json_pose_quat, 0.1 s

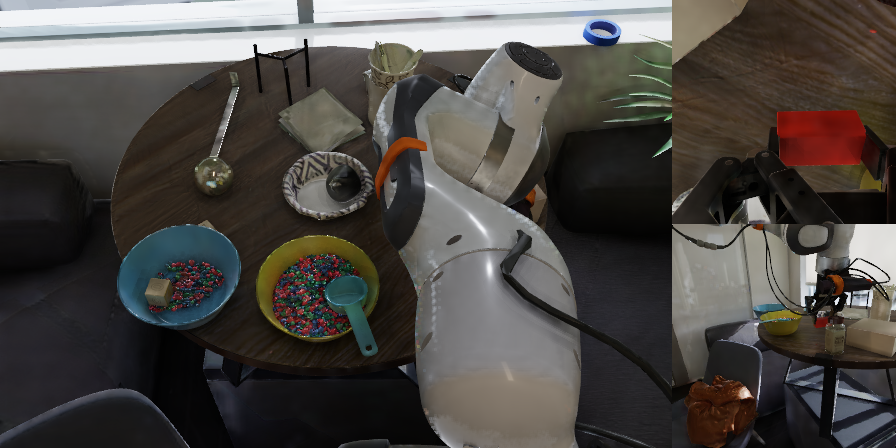R 583 -383 65, 21 20 -96, -72 69 -2, 60. Camera 144 -2 779, 55 -31 -78, -50 -87 -1
{"arm": {"position": [0.583, -0.383, 0.065], "rotation": [0.137, -0.391, 0.909, 0.048], "gripper": 0.060}}

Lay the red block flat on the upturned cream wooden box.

{"arm": {"position": [0.579, -0.421, 0.120], "rotation": [0.145, -0.181, 0.972, 0.030], "gripper": 0.020}}
